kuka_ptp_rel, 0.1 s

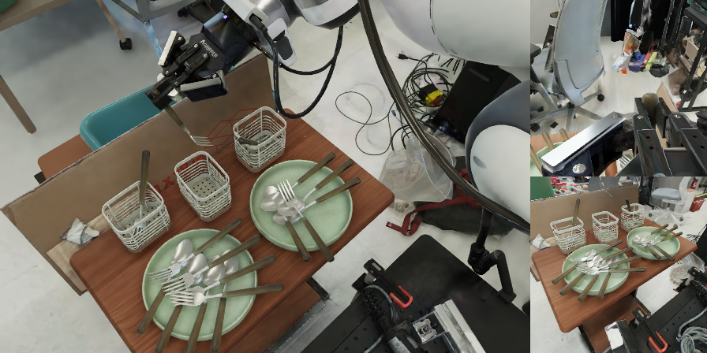R joints -15 32 2 -86 66 92 59, 688 82 340, 6 94 -34, 100 -6 2, 15. Camera 236 252 822, 42 -35 -84, -64 -77 0

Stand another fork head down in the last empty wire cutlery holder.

PTP_REL {A1 -0.12, A2 0.36, A3 0.13, A4 -0.42, A5 0.54, A6 0.29, A7 -0.83}
GRIP(0.1)
